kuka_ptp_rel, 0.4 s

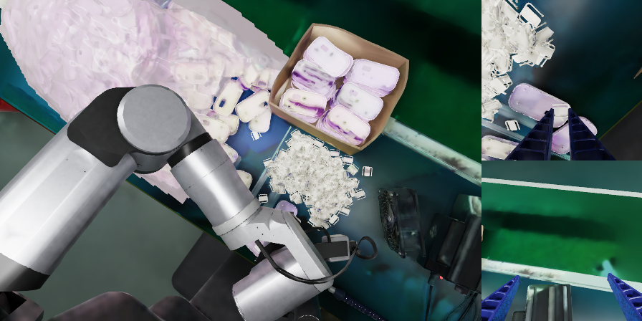R joints 1 -48 -13 -127 -50 60 -85, 442 -322 244, 80 20 -57, 26 -97 2, 103. L joints -70 21 -89 -109 57 83 32, 171 -10 39, 0 0 -100, -78 -63 0, 19. Camera 318 46 754, -10 17 -98, 57 -80 -19

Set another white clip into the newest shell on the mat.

L: PTP_REL {A1 -1.23, A2 3.42, A3 -3.19, A4 -4.40, A5 -0.71, A6 -1.91, A7 13.21}
L: GRIP(11.6)
